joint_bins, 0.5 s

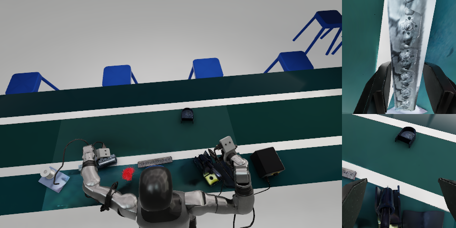R joints 12 -76 -73 -21 73 81 35, 233 -275 264, 76 32 -57, 38 -93 -2, 82. L joints -83 78 -92 41 -13 1 -69, 277 363 62, -3 10 -99, -97 -24 1, 35. Camera -98 -43 1153, 51 -3 -86, -9 -100 -2

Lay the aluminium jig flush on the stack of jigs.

128 128 128 128 128 128 128 255 132 125 128 131 127 127 133 0
